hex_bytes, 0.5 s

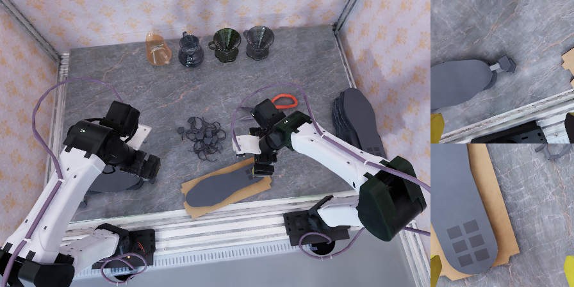R 112 797 235, -30 95 -4, -5 3 100, 92. L -234 701 186, 1 100 7, 95 1 -31, 92. Camera 878, -2 94 33, 100 2 0

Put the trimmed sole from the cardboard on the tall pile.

9326D08198156AD64900174D52671884883F5E2000
